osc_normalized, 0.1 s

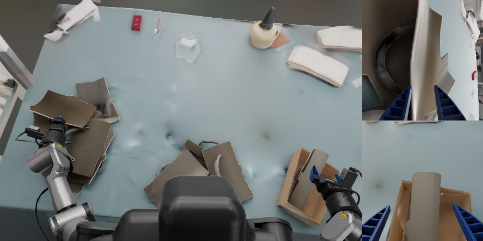R 265 -564 204, 78 -19 -60, -33 -93 -13, 89. L 522 537 120, 79 18 -58, 61 -16 78, 32. Camera 13 16 1252, 41 -1 -91, 0 -100 1

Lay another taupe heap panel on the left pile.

[0.000, 0.000, 0.000, 0.000, 0.000, 0.000, -0.75, -0.002, 0.003, 0.048, 0.003, -0.004, 0.000, 0.37]
